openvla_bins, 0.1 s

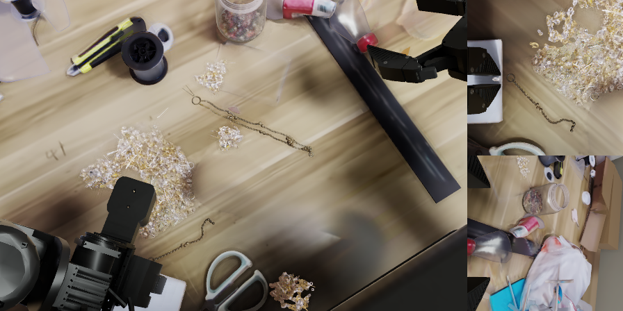R 223 -192 724, -58 -36 73, 68 -70 20, 108. L -134 186 740, 1 27 96, 95 30 -9, 11. Camera 779, 0 -26 -97

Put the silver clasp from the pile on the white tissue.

128 128 128 128 128 128 255 128 128 128 128 128 128 0
